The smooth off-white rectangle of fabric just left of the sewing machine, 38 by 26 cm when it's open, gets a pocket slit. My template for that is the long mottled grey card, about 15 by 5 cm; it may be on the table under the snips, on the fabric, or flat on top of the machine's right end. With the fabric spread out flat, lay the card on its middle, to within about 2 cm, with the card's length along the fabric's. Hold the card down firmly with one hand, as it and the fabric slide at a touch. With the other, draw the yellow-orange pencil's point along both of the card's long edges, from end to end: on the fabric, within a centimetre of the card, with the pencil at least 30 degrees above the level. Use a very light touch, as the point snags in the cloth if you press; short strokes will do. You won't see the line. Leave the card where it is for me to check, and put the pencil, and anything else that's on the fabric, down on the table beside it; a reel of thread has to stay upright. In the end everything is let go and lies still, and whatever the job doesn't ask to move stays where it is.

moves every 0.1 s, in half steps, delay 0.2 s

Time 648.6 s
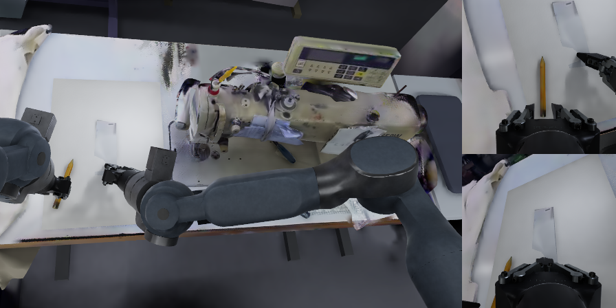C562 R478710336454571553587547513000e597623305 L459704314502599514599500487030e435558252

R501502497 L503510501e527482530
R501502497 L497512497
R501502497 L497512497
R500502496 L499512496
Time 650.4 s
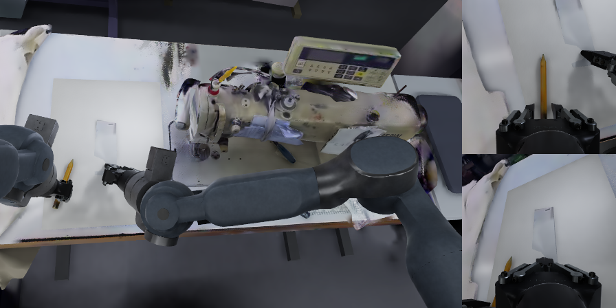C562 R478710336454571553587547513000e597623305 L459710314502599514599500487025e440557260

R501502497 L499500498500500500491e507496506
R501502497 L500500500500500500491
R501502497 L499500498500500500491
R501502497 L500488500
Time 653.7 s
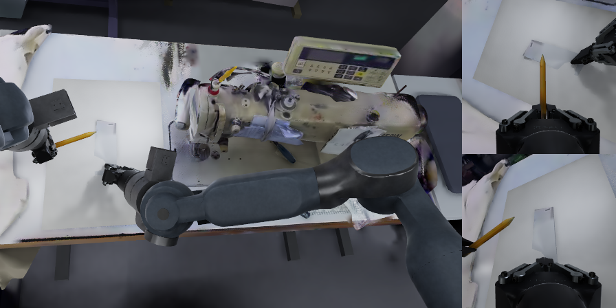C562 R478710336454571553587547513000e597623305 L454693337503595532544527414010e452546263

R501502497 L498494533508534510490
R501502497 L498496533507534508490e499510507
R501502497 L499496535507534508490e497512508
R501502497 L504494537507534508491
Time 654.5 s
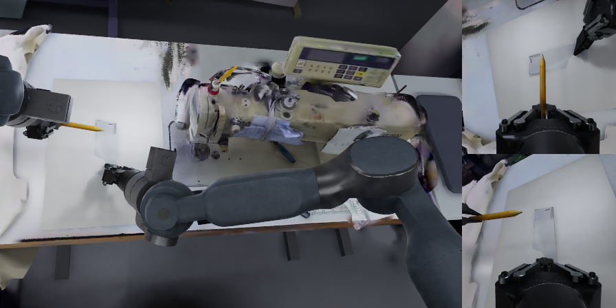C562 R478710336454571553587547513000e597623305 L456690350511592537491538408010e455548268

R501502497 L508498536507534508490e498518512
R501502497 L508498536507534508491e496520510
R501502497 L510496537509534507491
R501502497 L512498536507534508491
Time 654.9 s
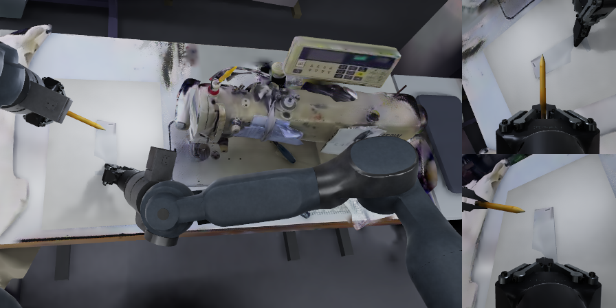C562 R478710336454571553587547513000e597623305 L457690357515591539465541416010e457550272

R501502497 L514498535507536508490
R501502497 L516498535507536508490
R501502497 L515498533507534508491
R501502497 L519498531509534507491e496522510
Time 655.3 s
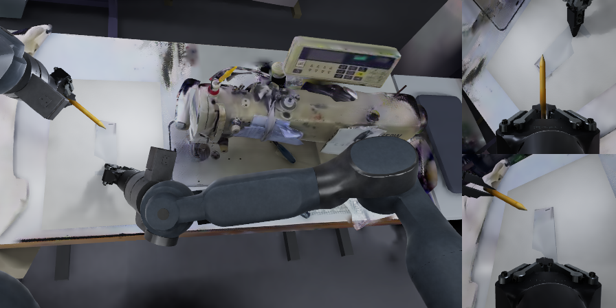C562 R478710336454571553587547513000e597623305 L460689363520590539442543431010e458553275

R501502497 L518500529509534507491e492524507
R501502497 L519500527507534506491
R501502497 L519500527507536508491
R501502497 L523500530509536507490
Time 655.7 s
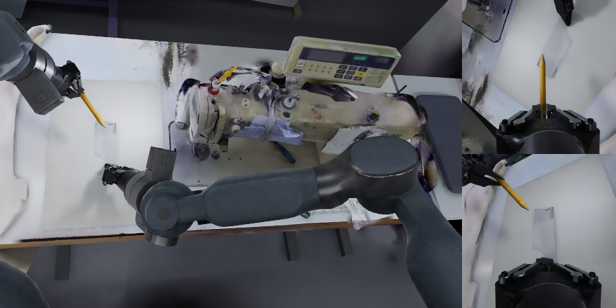C562 R478710336454571553587547513000e597623305 L464689368525589537424542451010e459557278

R501502497 L523502525507534506491
R501502497 L525502524507534508491
R501502497 L526500526507534508491
R501502497 L527502524507534508491
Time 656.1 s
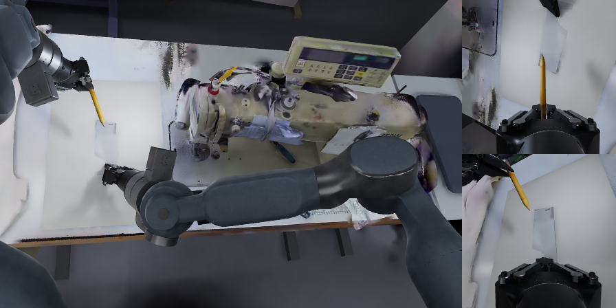C562 R478710336454571553587547513000e597623305 L469689373530589535411539476010e462561281

R501502497 L524502523507534508491
R501502497 L526502522509536507491
R501502497 L527502524509536507491
R501502497 L517502515504520505491
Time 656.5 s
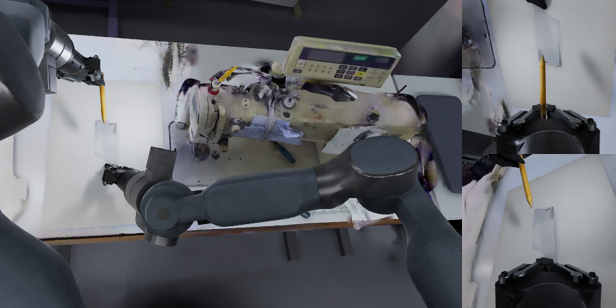C562 R478710336454571553587547513000e597623305 L474689377533589531406534502010e465565285

R501502497 L512502514503516503491
R501502497 L514504514504522505491
R501502497 L514504514504522505491
R501502497 L508502510503512503491
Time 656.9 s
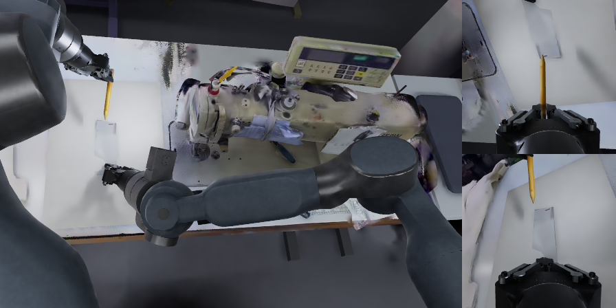C562 R478710336454571553587547513000e597623305 L478689380535589528407530520010e469568288

R501502497 L503502507503508503491
R501502497 L507504506503512503491
R501502497 L509504507503514501491
R501502497 L507504506501512502491
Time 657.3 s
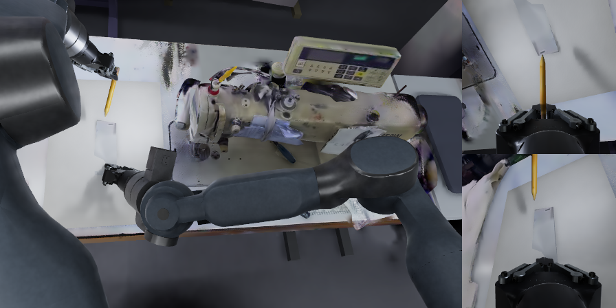C562 R478710336454571553587547513000e597623305 L480689382535590526409527530010e471570290

R501502497 L507502506501510504491
R501502497 L507502508503512503491
R501502497 L504504505503508501491
R501502497 L498504501
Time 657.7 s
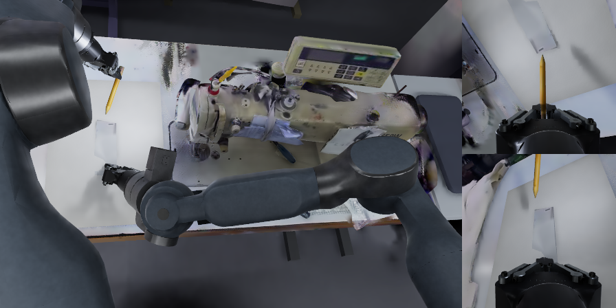C562 R478710336454571553587547513000e597623305 L482690383536590525411525538010e473572291

R501502497
R501502497
R501502497
R501502497
R501502497
R501502497
R501502497 L513502495503512497491
R501502497 L527504491507524491491
R501502497 L529506491509526490491
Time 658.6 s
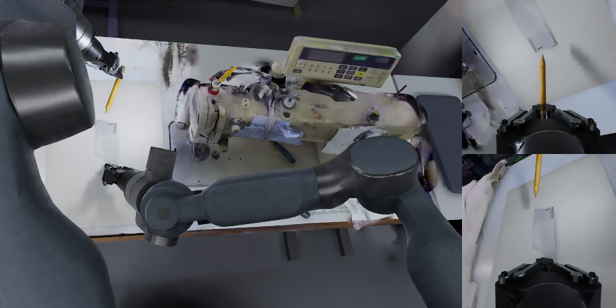C562 R478710336454571553587547513000e597623305 L483690384537590524413525542010e473573291

R501502497 L525506492509526490491
R501502497 L527504493509524490491
R501502497 L522504496507520491491e484526498
R501502497 L517502495506516493491e484524498
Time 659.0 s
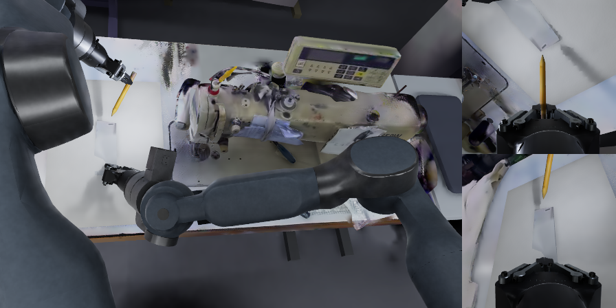C562 R478710336454571553587547513000e597623305 L489691382548585521425527560010e472577292

R501502497 L513502501504510494491
R501502497 L513506499503508497491
R501502497 L509508501503506497491
R501502497 L511506500503506497491
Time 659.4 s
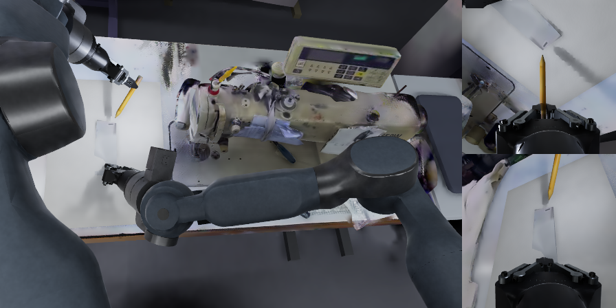C562 R478710336454571553587547513000e597623305 L492692380554582519433528569010e470581292

R501502497 L509508501501506497491
R501502497 L511506500501506497491
R501502497 L507504501
R501502497 L504500500
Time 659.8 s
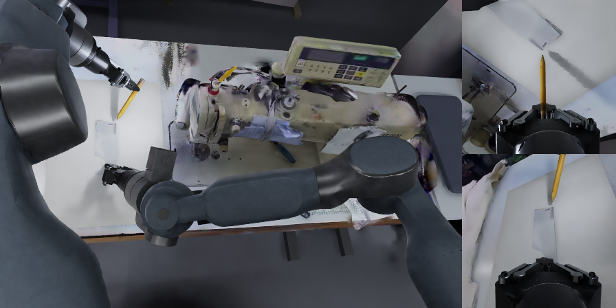C562 R478710336454571553587547513000e597623305 L493694380556581517436529572010e471584292

R501502497 Le492506497
R501502497 Le492506497
R501502497
R501502497
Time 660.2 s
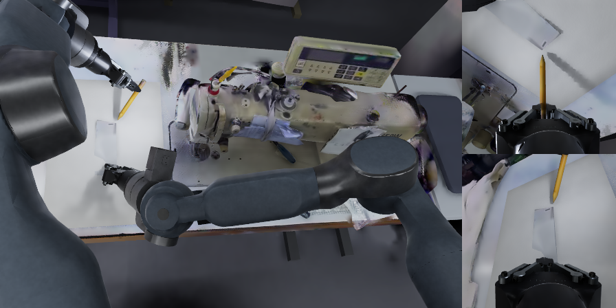C562 R478710336454571553587547513000e597623305 L494694380556581517438528573010e470585292

R501502497
R501502497
R501502497
R501502497
R501502497 L500502500
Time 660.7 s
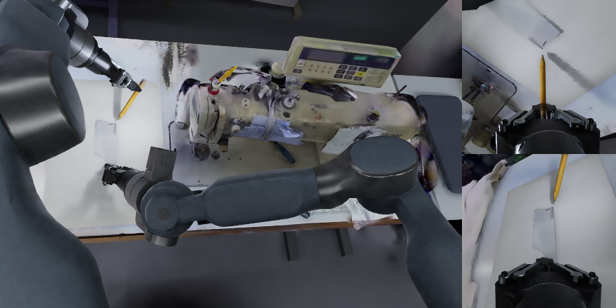C562 R478710336454571553587547513000e597623305 L494694380557581517437528573010e470585292

R501502497 L500504500
R501502497 L498506501
R501502497 L499504503
R501502497 L499502503
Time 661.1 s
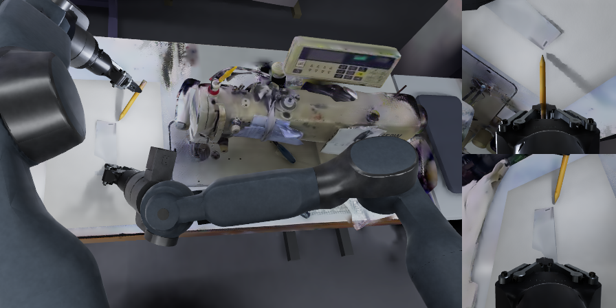C562 R478710336454571553587547513000e597623305 L494695380557581517437529573010e470586292

R501502497 L501502502
R501502497 L501504502
R501502497 L501504502
R501502497 L502504499
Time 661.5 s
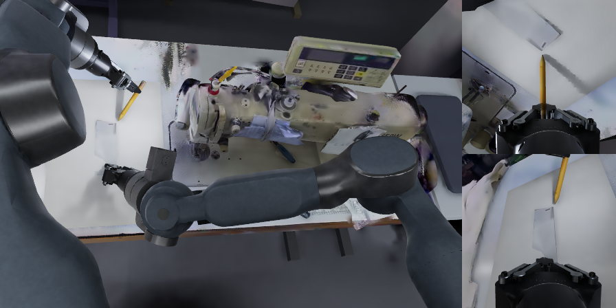C562 R478710336454571553587547513000e597623305 L494696380556581517437528572010e470586292

R501502497 L502504499
R501502497 L502504499e490508497
R501502497 L500500500
L500500500
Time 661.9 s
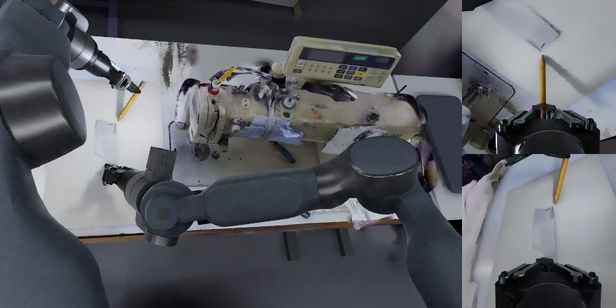C562 R478710336454571553587547513000e597623305 L494696380556581517437528573010e470587292

R501502497
hold
R501502497 L503502486
R501502497 L505500474
R501502497 L507500465
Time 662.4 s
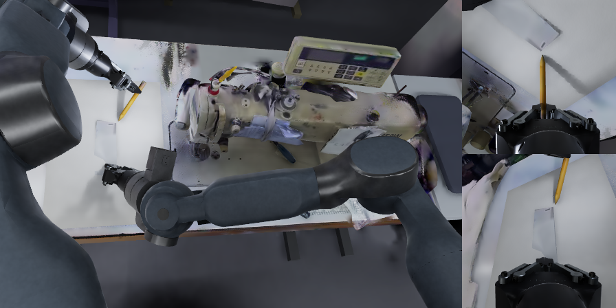C562 R478710336454571553587547513000e597623305 L494696380557581518437528573010e468587291

R501502497 L505502464
L505502464
L503502464
L505502464
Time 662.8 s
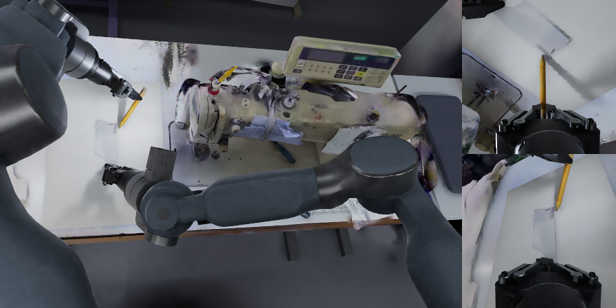C562 R478710336454571553587547513000e597623305 L495696375557580518437528573010e466581289

R501502497 L505502464
R501502497 L505502464
R501502497 L505502464
L503502464
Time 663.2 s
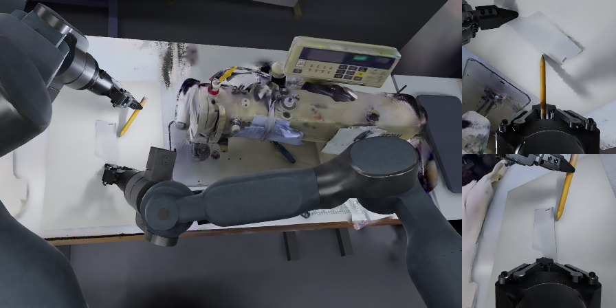C562 R478710336454571553587547513000e597623305 L496696368557580518437528573010e463575287

L503502464
L503502464
L505502464
L503502464
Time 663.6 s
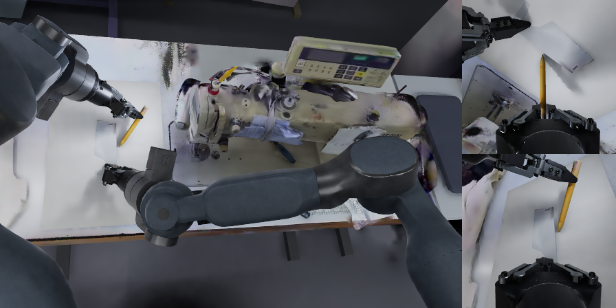C562 R478710336454571553587547513000e597623305 L497696362557580518437528573010e461571285

L503502464
L501502465
L502502462
L500502463
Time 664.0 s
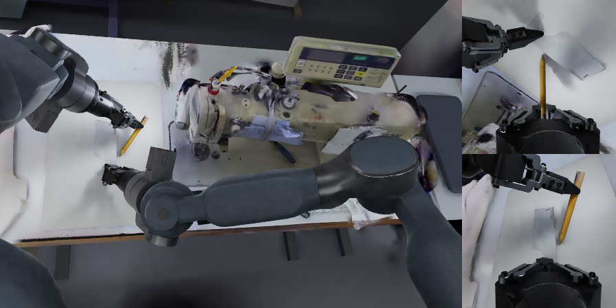C562 R478710336454571553587547513000e597623305 L498696356557580518437528573010e459567282

L501502465
L502502467
L501502471
L499502477
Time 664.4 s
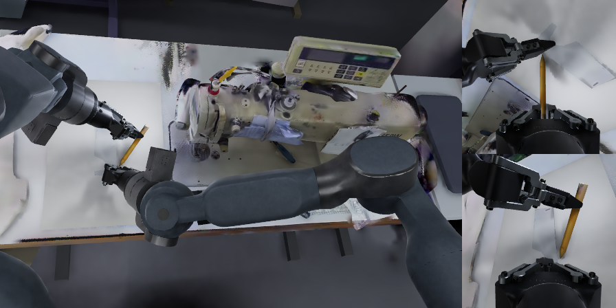C562 R478710336454571553587547513000e597623305 L498696350557580518437528573010e457564280

L498500484
L497500486
L497500488
L497500488
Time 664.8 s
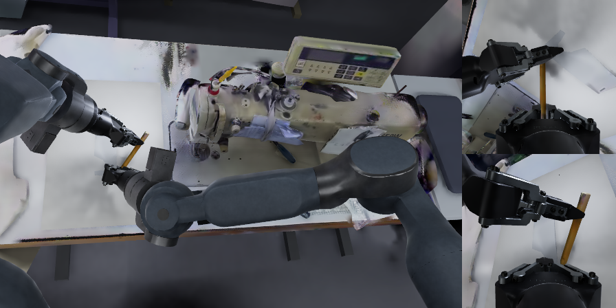C562 R478710336454571553587547513000e597623305 L499696346557580517438528573010e456563279

L499500487
L499500486e487498490
L497500488e487498490
L500500494
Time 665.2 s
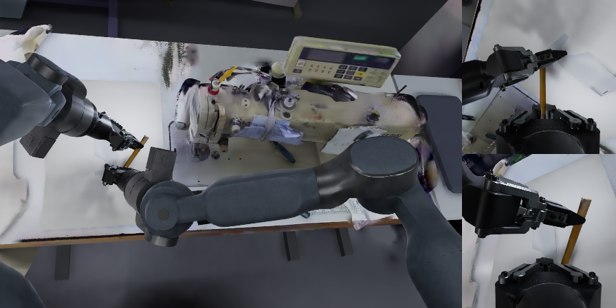C562 R478710336454571553587547513000e597623305 L499696344557581517438528573010e456562278

hold
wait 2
L497488519
L495476536
L491474564504488500490
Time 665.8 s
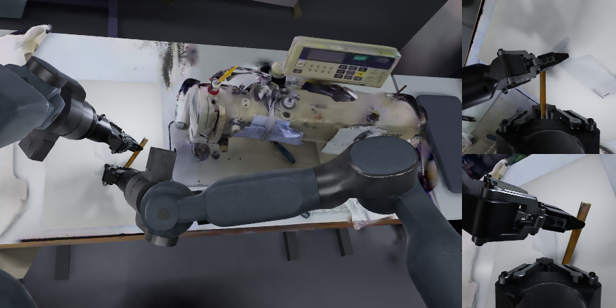C562 R478710336454571553587547513000e597623305 L499696343557581517437529573010e455562277

L487482574506476498490
L487488564505476496490
L471490557505474496490
L456490556506472498490
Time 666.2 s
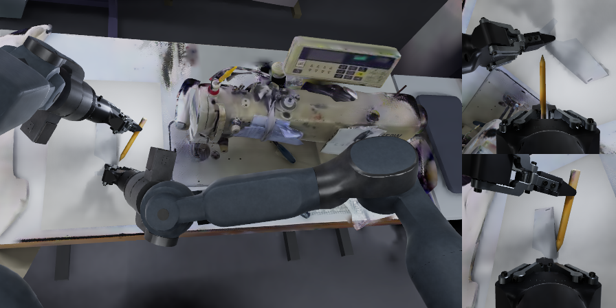C562 R478710336454571553587547513000e597623305 L497692355555580524430528566010e455562277

L458494545506476498490
L460492544505476496490
L453492549505472496490
L457492543506476498490
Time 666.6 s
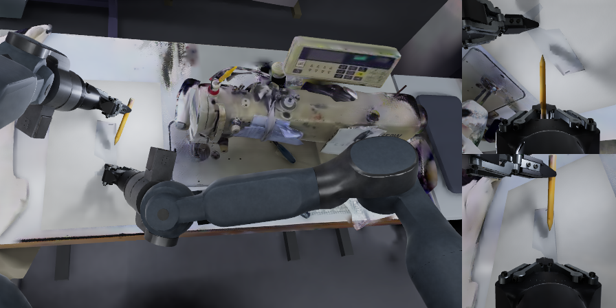C562 R478710336454571553587547513000e597623305 L489691365551578537420528553010e452564276

L455494539505474496490
L450496542505468496490
L460498529504478499490
L470498523505480496490
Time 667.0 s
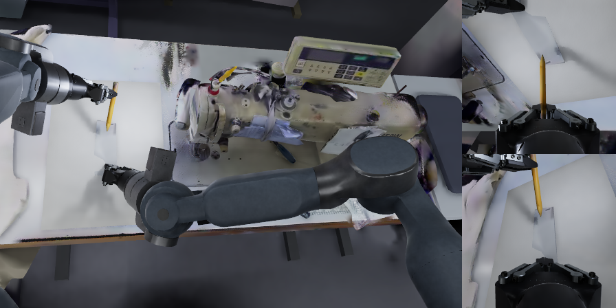C562 R478710336454571553587547513000e597623305 L479690373544575549411528536010e449566274

L467498524505476496491
L468502517503478497490
L486500512503488497490
L487502510504490499491
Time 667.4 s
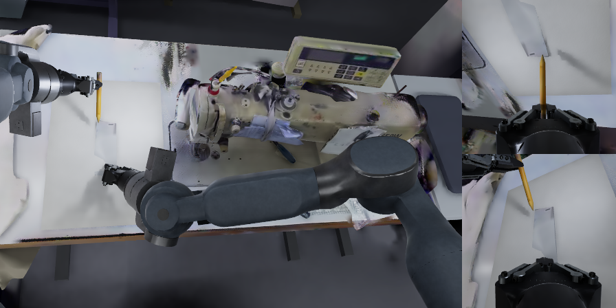C562 R478710336454571553587547513000e597623305 L471690378536573558407529522010e446568273

L483504511504488499491
L486504508501490497491
L490504506501492497491
L490502508502492499491
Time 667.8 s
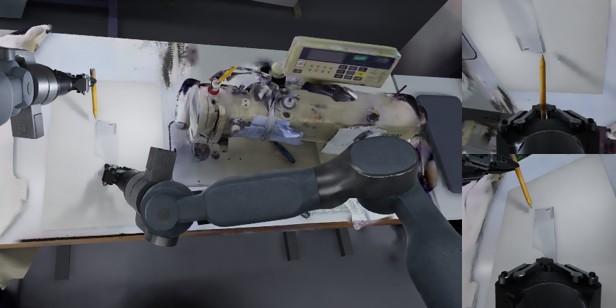C562 R478710336454571553587547513000e597623305 L468691380532572562406530515010e445569272

L490502508502492499491
L492500507502494499491
L490502506502494499491
L492502507e491510495
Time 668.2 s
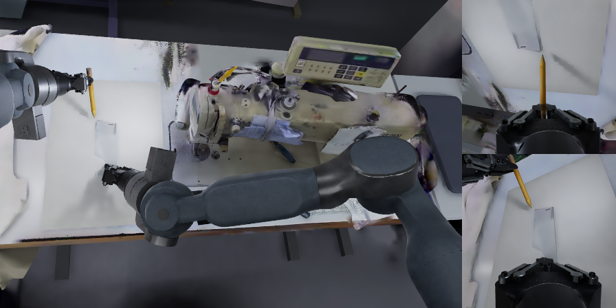C562 R478710336454571553587547513000e597623305 L466692381529571564405530510010e445570272

L497500503
L497498503
L499498503
L499498503
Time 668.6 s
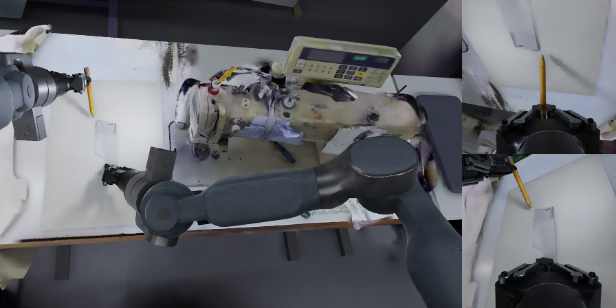C562 R478710336454571553587547513000e597623305 L465692381528571565405531508010e444571271

L499498503
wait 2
L501502502
L501504502
L500504500
L501504502
L501504502
L503504501
